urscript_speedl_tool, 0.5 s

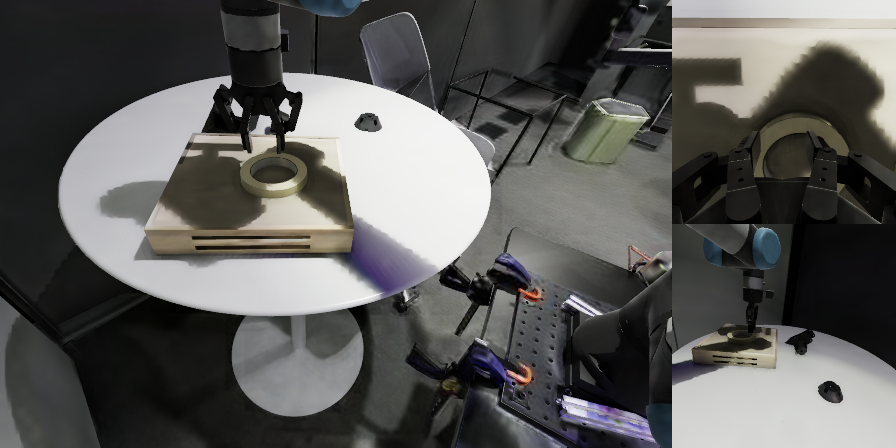R -104 288 498, 1 100 0, 100 -1 8, 42. Camera 388, 5 69 73, 100 -7 0

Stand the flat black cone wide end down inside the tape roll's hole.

speedl(in_tool([0.208, 0.177, 0.015, 0.01, 0.01, 0.00]), a=5)
rq_move(60)
